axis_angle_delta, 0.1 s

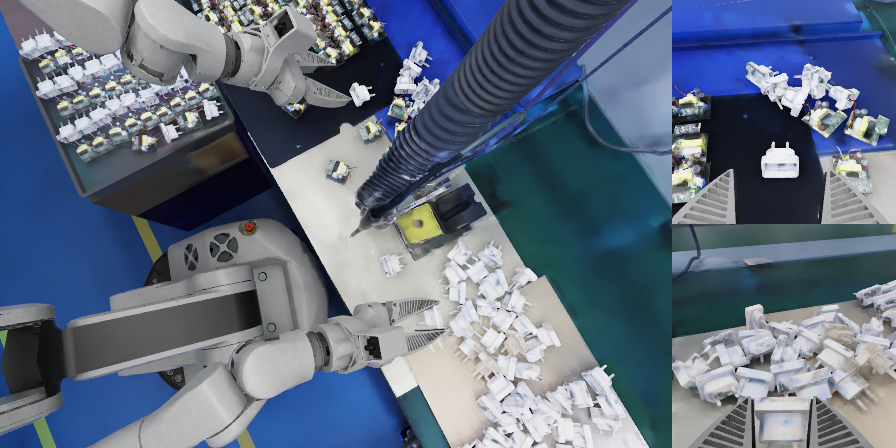R 549 -78 53, 87 -4 -49, -5 -100 0, 43. L 463 398 93, 67 13 -73, 19 -98 0, 67. Base. Camera 387 35 710, 3 15 -99, 98 -21 0

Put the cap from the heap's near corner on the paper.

right position: -0.4 0.3 -0.4; rotation: 0.40 0.89 0.22 0.5; gripper: 3.4
left position: 0.0 0.0 0.0; gripper: 6.8
base: 0.0 0.0 0.0
